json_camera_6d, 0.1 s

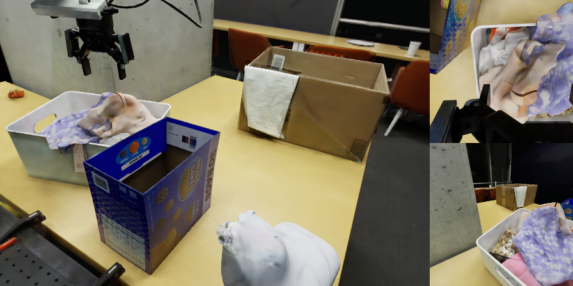R -264 -159 679, -3 84 54, -98 -14 16, 88. Camera 558, 5 -85 -53
{"arm": {"position": [-0.264, -0.159, 0.679], "rotation": [-0.216, 0.522, -0.825, -0.976, -0.144, 0.164], "gripper": 0.088}}

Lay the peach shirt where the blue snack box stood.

{"arm": {"position": [-0.262, -0.161, 0.688], "rotation": [-0.183, 0.514, -0.838, -0.981, -0.145, 0.126], "gripper": 0.088}}
